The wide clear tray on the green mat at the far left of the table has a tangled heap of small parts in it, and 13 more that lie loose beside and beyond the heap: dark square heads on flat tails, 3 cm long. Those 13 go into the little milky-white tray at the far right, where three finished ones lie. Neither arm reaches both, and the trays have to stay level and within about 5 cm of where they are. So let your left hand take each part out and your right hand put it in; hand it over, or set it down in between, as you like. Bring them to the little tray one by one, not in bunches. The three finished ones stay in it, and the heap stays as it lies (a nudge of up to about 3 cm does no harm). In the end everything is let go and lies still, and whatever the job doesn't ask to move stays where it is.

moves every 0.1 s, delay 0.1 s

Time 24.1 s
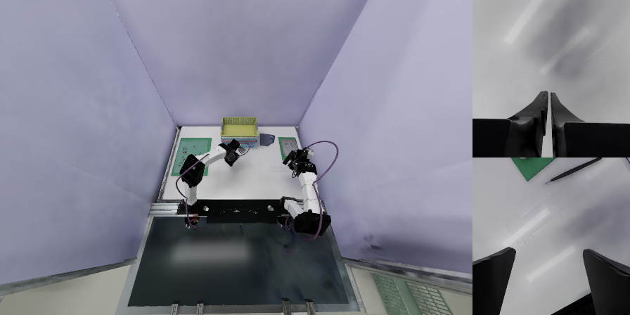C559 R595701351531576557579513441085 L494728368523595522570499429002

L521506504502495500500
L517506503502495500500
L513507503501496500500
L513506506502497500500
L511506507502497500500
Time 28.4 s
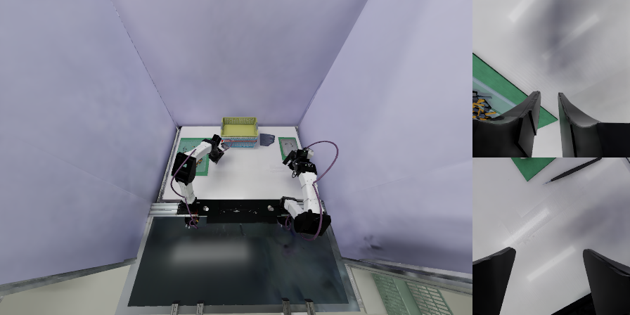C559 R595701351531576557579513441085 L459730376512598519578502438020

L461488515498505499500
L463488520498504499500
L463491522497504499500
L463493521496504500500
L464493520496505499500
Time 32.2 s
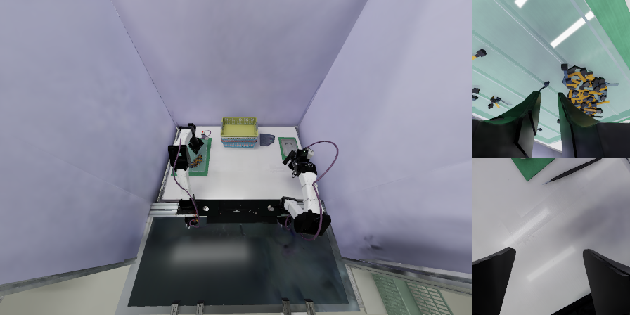C559 R595701351531576557579513441085 L419732401509599510576500435020

L498498498502521498500
L497497496503525497500
L498497494503526497505
L498496492503527496505
L499492494504528496500
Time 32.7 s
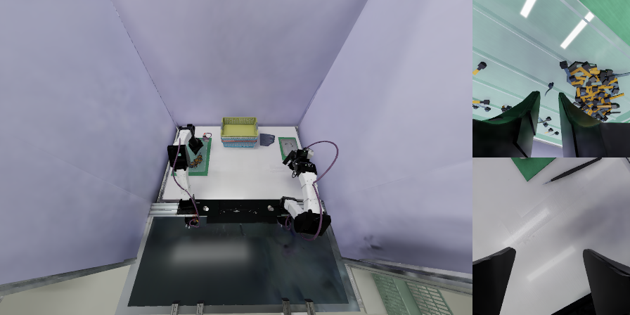C559 R595701351531576557579513441085 L418734400514599508559498419023

L499488496505528495500
L500488495504527495500
L501490493503526495500
L502491493503519497500
L503491494502512498500
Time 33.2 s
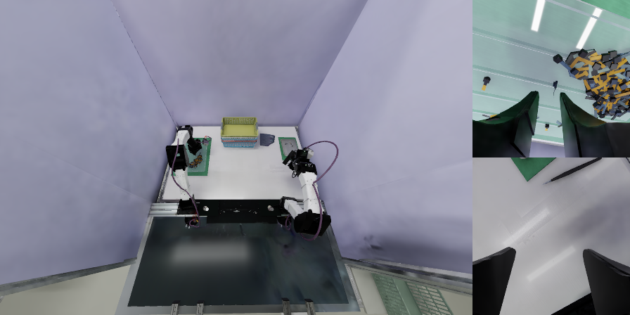C559 R595701351531576557579513441085 L416734401521598506532499405025

L503491494502507498500
L503490494501503498500
L503490493
L503490493
L502491494
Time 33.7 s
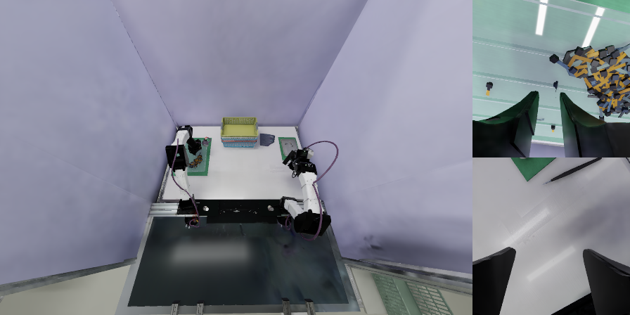C559 R595701351531576557579513441085 L417734401523597505524499403025

L501493496
L501498498
L500502498
L500504499
L500503500
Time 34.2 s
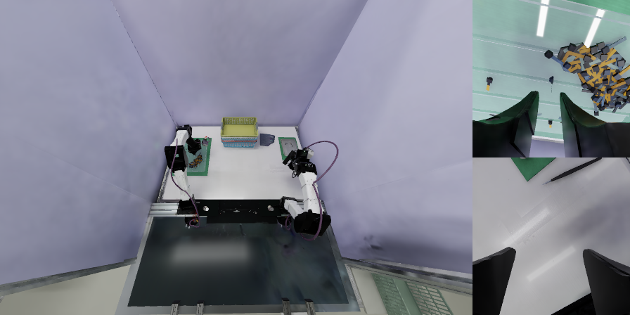C559 R595701351531576557579513441085 L417731399524597506524500403025

L500502500
L500502500
L500502500
L500502500
L500502500
L500502500
L500502500
L501508500
L502513500
L503516500
L503515503
L502513506
L501511506
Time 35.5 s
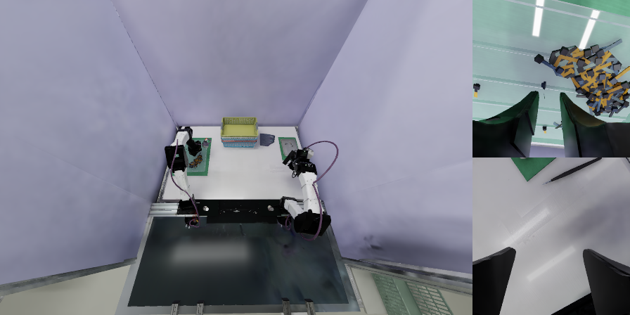C559 R595701351531576557579513441085 L417735397524597504524498403025

L501511506
L501512505
L501512505
L501514504
L501512503
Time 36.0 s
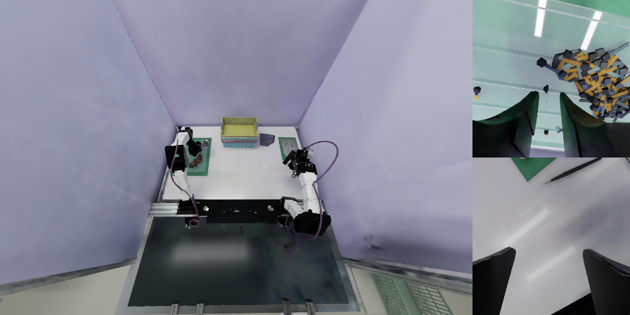C559 R595701351531576557579513441085 L417737398524597505524499403025

L501511503
L501509504
L501509504
L501508503
L501508503
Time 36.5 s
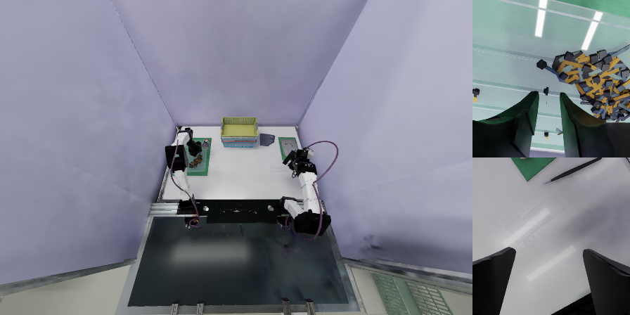C559 R595701351531576557579513441085 L417737398524597505524500403025

L501508502
L501506501
L501504501
L501504501
L501504501
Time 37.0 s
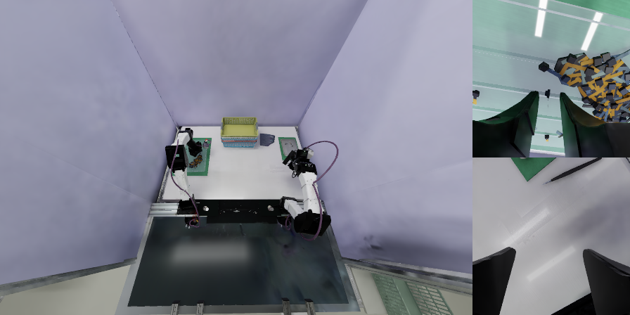C559 R595701351531576557579513441085 L417738398524597506525500403025

L501504501
L501504501
L501504501
L501504501
L501504501
L501503501
L501503501
L501503501500501501481
L501504501500501501481
L501503499499501500488
L500503495
L500503495
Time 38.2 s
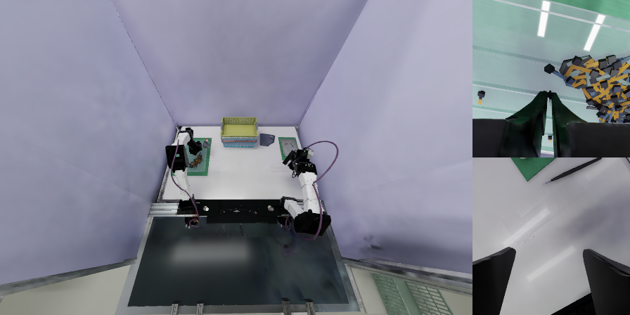C559 R595701351531576557579513441085 L417738400523597507525502403004

L500503495
L500497495
L500491495
L500487495
L500482496
L500482497
L500482497
L500482497
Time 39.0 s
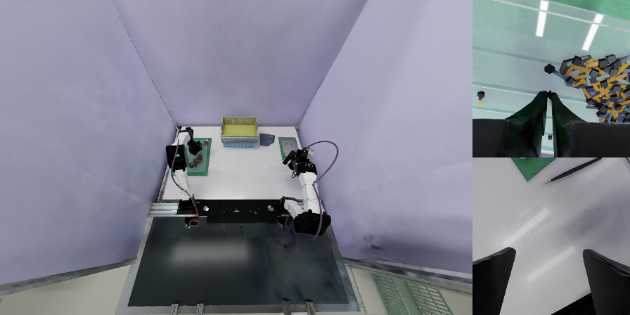C559 R595701351531576557579513441085 L417738400523597506525500403004

L500482497
L500484498
L500486500
L499488501
L499489502
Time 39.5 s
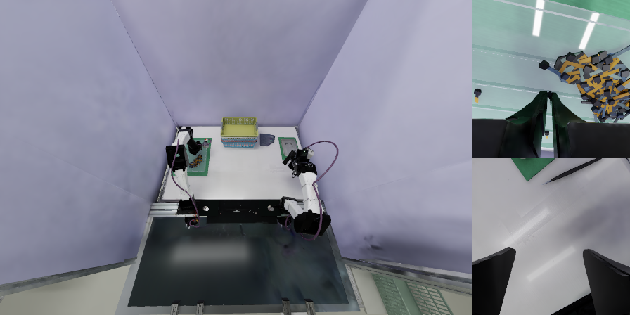C559 R595701351531576557579513441085 L418737398523597503525497403004

L499490503503501500500
L499491504503500500500
L499493503503500500500
L500496502
hold
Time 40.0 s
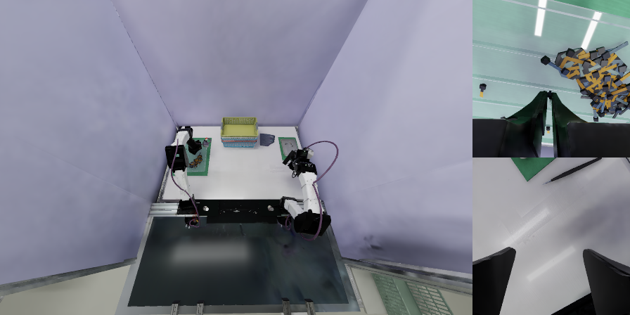C559 R595701351531576557579513441085 L417734399523597505524499403004

L500503500
L500504500
L500504499
L500504498
L500504498
L500504498
L500504498
L500504498
L505497495499499500500
L511489493499497500500
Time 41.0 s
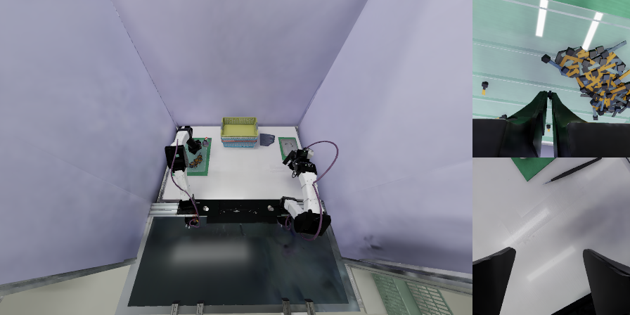C559 R595701351531576557579513441085 L418733399523597506524500403004

L523485488500495500500
L534480483501493501500
L542481480501491501500
L543484482502489501500
L541490485502488501500
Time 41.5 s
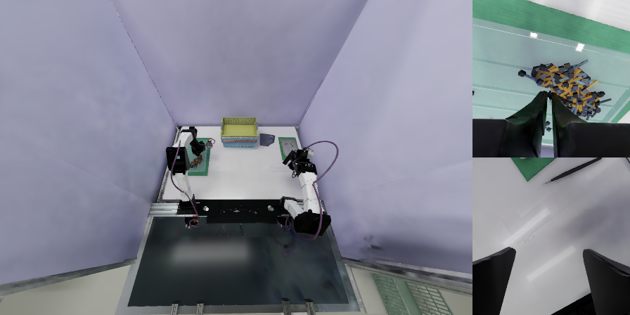C559 R595701351531576557579513441085 L428730392524597505528498404004

L538494485501487501500
L538495486502486502500
L538495487502486502500
L539495487503486502500
L539495489503486502500
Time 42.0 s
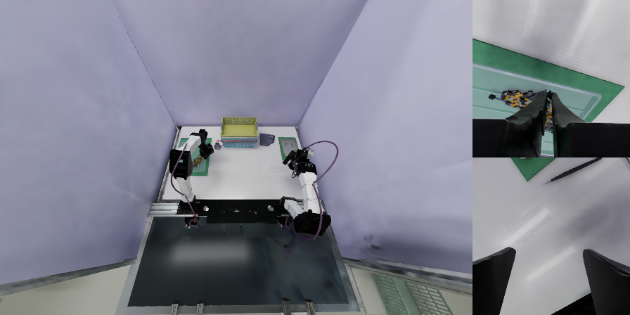C559 R595701351531576557579513441085 L445728383524597506537496407004

L539497490503485503500
L539497491503485503500
L539498491503485502500
L539497492503485502500
L540496493503485502500
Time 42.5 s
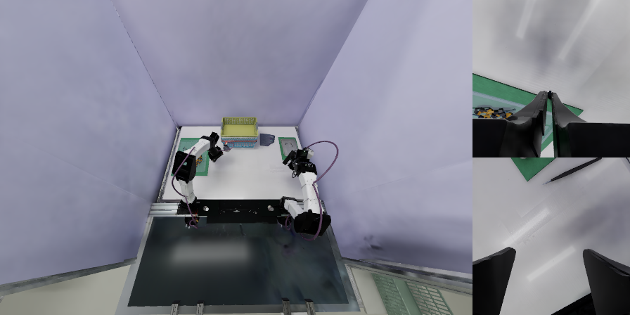C559 R595701351531576557579513441085 L462728377522597508547496412004

L541496495504485502500
L542496496504485502500
L543496499504484502500
L545497503505484501500
L546499505505484501500
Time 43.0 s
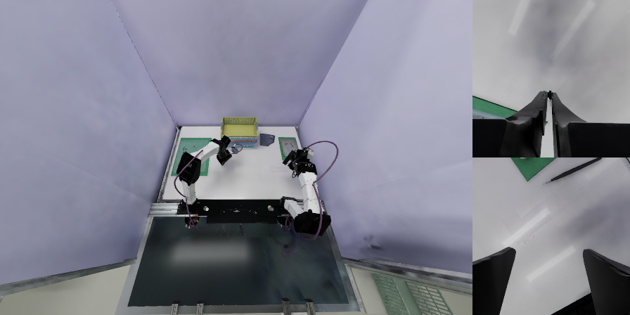C559 R595701351531576557579513441085 L478727370520598510557497418004

L544504505503485502500
L543507505503486502500
L538506506503487502500
L532506505503488502500
L526506506503489502500
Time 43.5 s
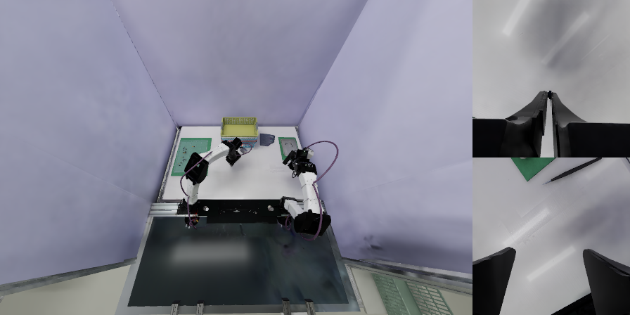C559 R595701351531576557579513441085 L495728368519597513566497425004

L521507506503490503500
L517509506502491503500
L514510506502493503500
L511510506502494503500
L509509507503495503500
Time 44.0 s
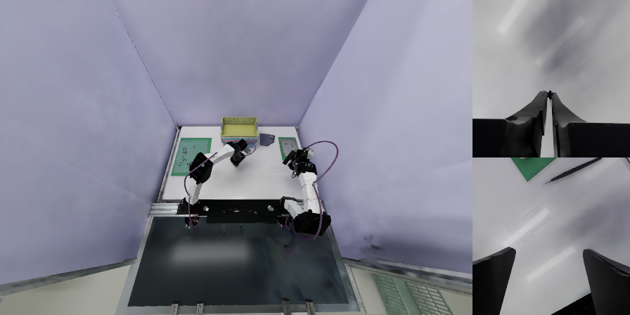C559 R595701351531576557579513441085 L502730367518597514571497430004

L509509508503496502500
L509510508504496502500
L508511509504496502500
L508512510504497502500
L507511511504497501500
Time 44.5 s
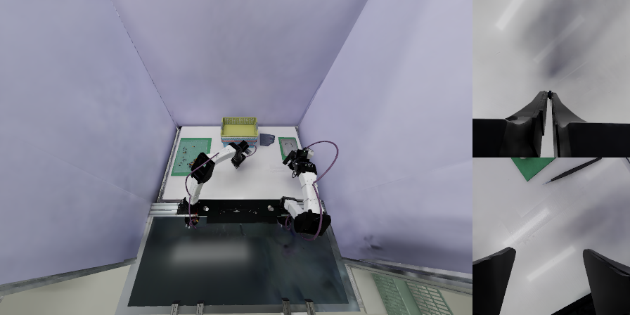C559 R595701351531576557579513441085 L503732366517598514573497432004

L506509511504498501500
L506507511504498501500
L505506510504498501500
L505506509504498502500
L505506509504498502500
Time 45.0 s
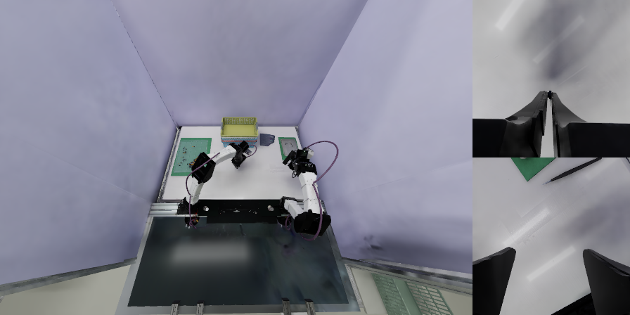C559 R595701351531576557579513441085 L504734366517598514573497432004

L504505508504498501500
L504501507503499500500
L503497505
L502497504
L501498502
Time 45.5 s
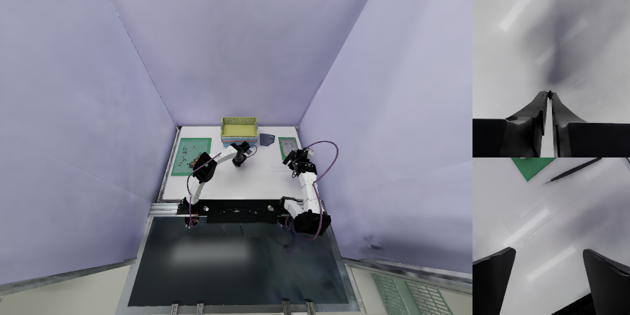C559 R595701351531576557579513441085 L505735368515597517574500433004

hold
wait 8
L499506499
L499511498
L499513499
L499515498
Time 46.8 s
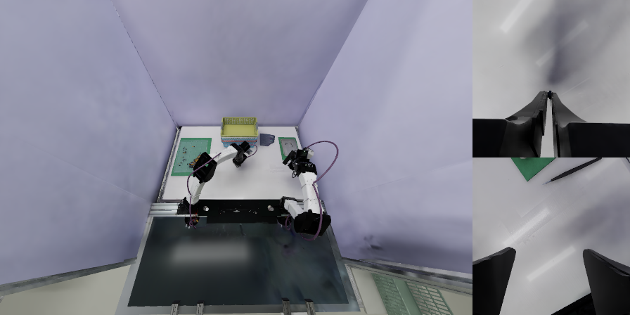C559 R595701351531576557579513441085 L505735369516597518574500433004

L498516497
L496516496
L496515496
L496513496
L496511496499500501515
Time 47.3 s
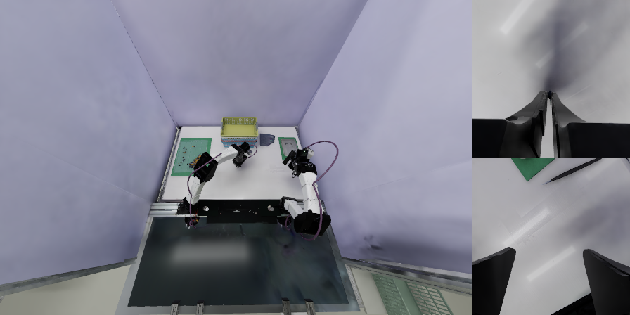C559 R595701351531576557579513441085 L506738369516597519574500433004

L496510495499500501515
L495510495499500502511
L495509495
L496509495
L496508495
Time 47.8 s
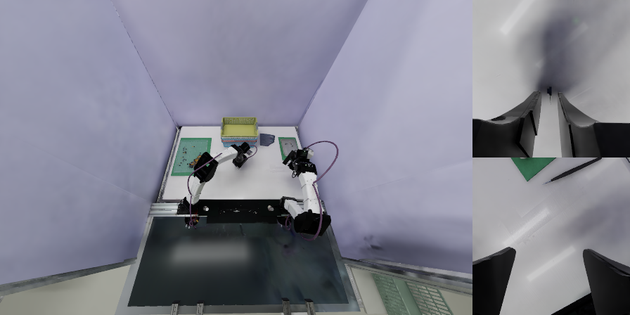C559 R595701351531576557579513441085 L506739369516597518574500433018

R493500501499500500500 L498494497
R485500503498500501500 L499482499
R475501505496500502489 L490472499500497500500
R470501505494501502489 L480462499500494500500
R469500506495503502485 L469460501501490499500
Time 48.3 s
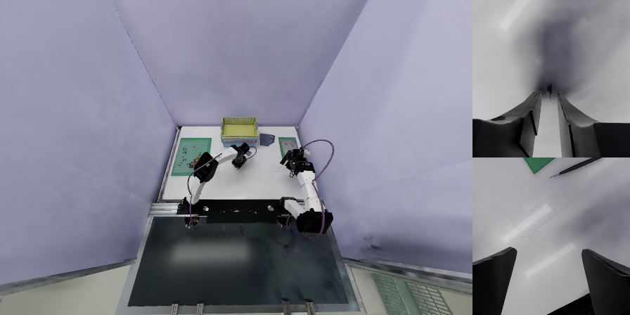C559 R589702352528578556581512443079 L504740368514598516575501433018

R470500505495505502492 L460459503502487498500
R471502504495506501488 L450466504502485499500
R472503504494506501493 L447474503501484500500
R471504504495506501489 L449481503501485500500
R472506504495506501493 L451483504501485500500
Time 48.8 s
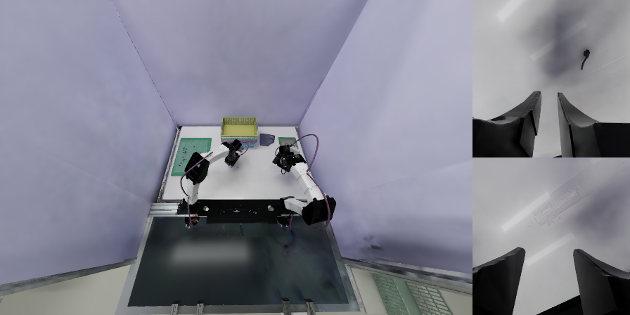C559 R575704355524583550582510444061 L489732368512598518584500445018

R472507504495506501488 L452483508502486499500
R473509504495506501493 L453482511504486498500
R473510505495505501489 L454483512504486498500
R473511504495505501493 L455484513504486498500
R472511505495505501489 L456485515504486499500
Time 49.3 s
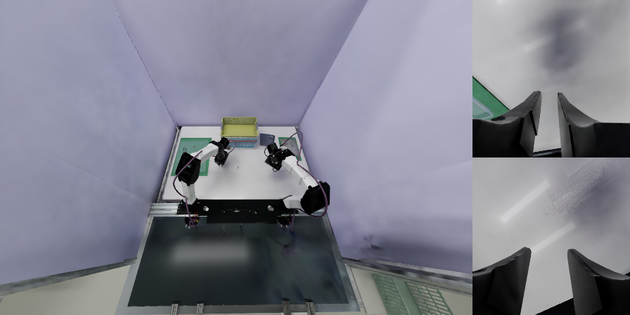C559 R563709358522588543581508442045 L471731370507598518592500461018

R472511505495504501493 L456486515504486499500
R471512505495504501490 L455487516504487499500
R471513504495503501494 L455486516504487499500
R470513503495503501500 L455486519505487499500
R469513503494503502500 L456486519505488499500
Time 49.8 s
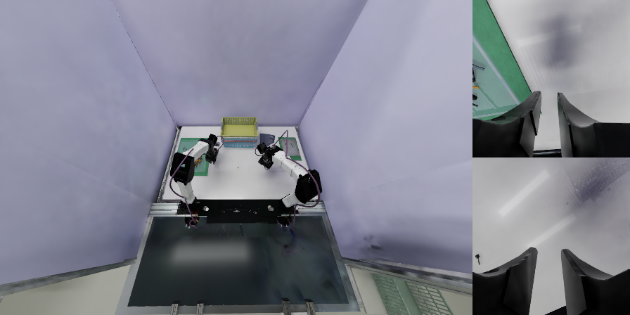C559 R551715361522590537580505440032 L454731376504598519598500480018

R468513503494503502500 L457486521504489500500
R467513503494503503500 L458486523504489500500
R467514501493502503500 L459486527504489500500
R468514500493502503500 L459488529503489500500
R467513501493502502500 L458491527501489501500
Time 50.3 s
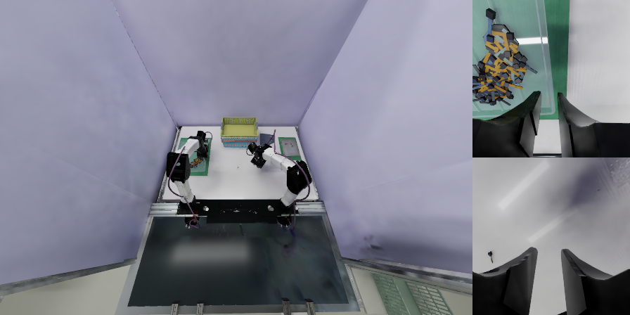C559 R539721364520593532579504439032 L438729383500597523600500498018

R467513500492502502500 L458492525500488501500
R466512500492502502500 L458491524500488501500
R467511498491502502500 L458490524500488501500
R469509497491502502500 L458490524500487500500
R469508497491502501500 L459491523500487500500
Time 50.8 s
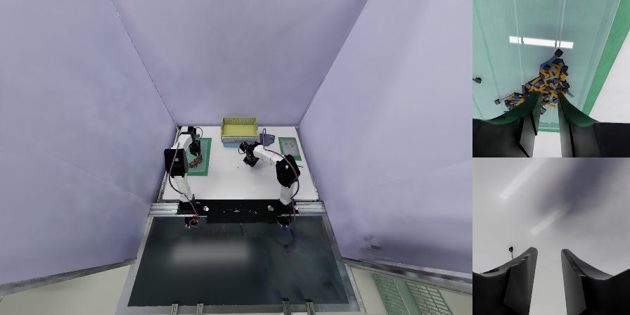C559 R525726368516595526578504438032 L422729394497597523599500513018

R472506495491502501500 L459491523499486500500
R474504494491502500500 L460491522499486500500
R479503492491502500500 L462491523499486500500
R482501492492502499500 L464492520499486500500
R487502491492502499500 L468493516498488500500
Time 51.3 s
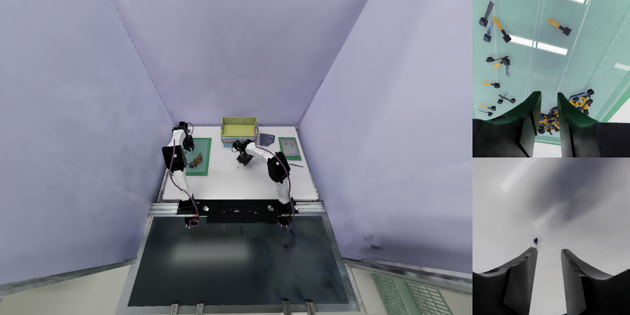C559 R513728371512597521577504437032 L408729406493597524596500529018

R489503490492501498500 L472493512498489500500
R491504490493501498500 L477494508497490500500
R493505490493501498500 L480494505497491500500
R494505490494501498500 L483495503498492500500
R495505490494501498500 L484496500498493500500
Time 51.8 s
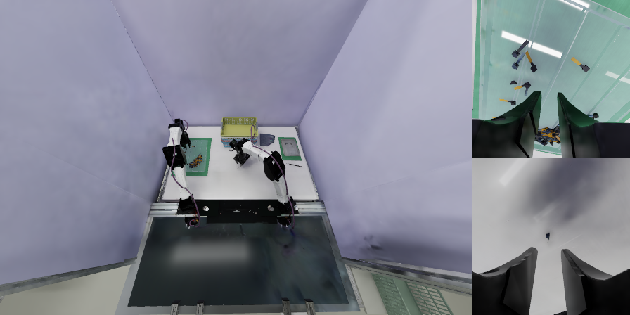C559 R508729372511598517577503436032 L399730414491597523592500539018

R496506491495500498500 L486496499498494500500
R497506491495500498500 L486495500499495501500
R498507491495500498500 L488496500499496501500
R498507491496500498500 L489497499499496501500
R498507492496501498500 L490498499500496501500
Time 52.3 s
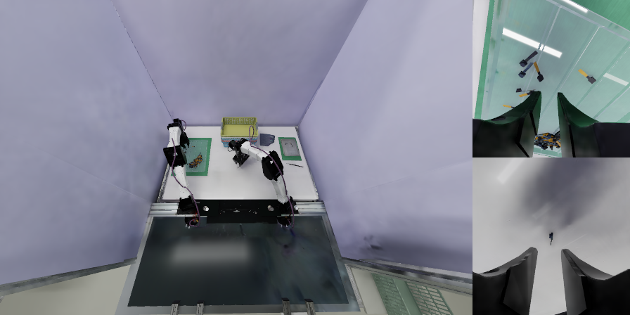C559 R506731371511598515577501436032 L397732415490597521590500543018

R498508492496501498500 L490500499500496500500
R499507492497500498500 L491498498500497500500
R499505493497500499500 L491497498
R499502493 L493497498
R500502493 L493495499
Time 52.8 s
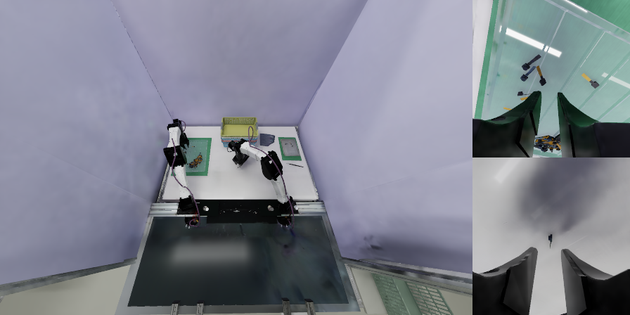C559 R506733371511598514577500436032 L396733415490597520589500545018

R500502493497500499500 L494495499
R501502492497500498500 L494495499
R501502493 L494495499
R501502494 L496495500
R502502495 L498495500
R502502497 L500497500
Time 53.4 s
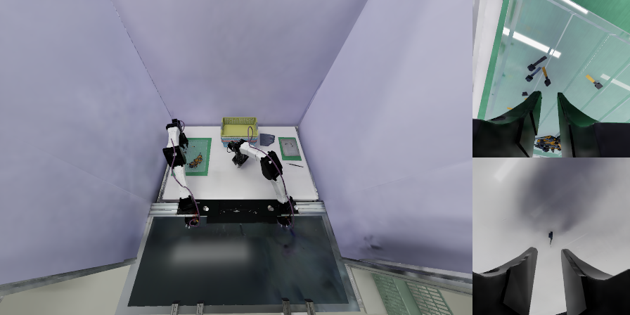C559 R505733370511599513577500436032 L394732415489597520589500546018

R502500499
L501501498
R500498501 L501501499
R499498502
R499499502
